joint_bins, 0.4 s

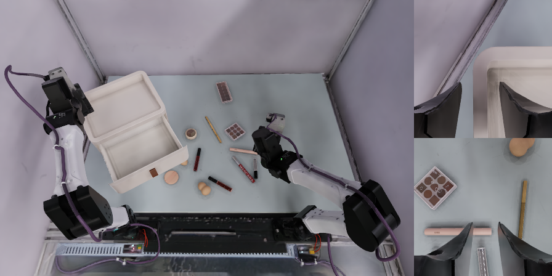R joints 37 71 36 -4 37 31, 312 -185 113, 86 -11 -49, -17 -98 -8, 29. L joints 23 77 75 -30 -7 -4, 354 475 271, 74 43 -51, 50 -86 0, 44. Camera -175 7 949, 51 3 -86, 1 -100 -2

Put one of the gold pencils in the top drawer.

98 136 129 130 113 120 86 128 128 128 128 128 128 133
